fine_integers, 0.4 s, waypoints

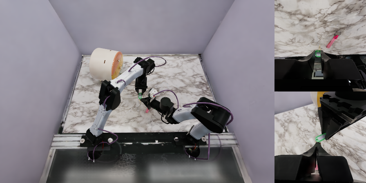R 251 4 99, 60 79 -12, 80 -60 0, 3. L 300 14 113, -1 1 -100, -9 -100 -1, 20. Camera -113 44 852, 49 -1 -87, -1 -100 0
25102,366,9883,-17849,-8862,-15725,292,29955,1428,11257,-31305,1379,147,1990

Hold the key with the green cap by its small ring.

23954,-1037,9925,-17855,-8750,-15790,33,29091,2059,10106,-31109,-4855,773,784
